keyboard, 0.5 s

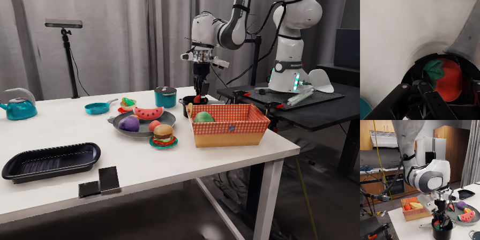R 90 315 1013, 0 100 -1, 26 -1 -97, 43. Camera 392, 0 38 93, 100 0 0

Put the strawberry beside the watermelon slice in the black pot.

> f1 z14
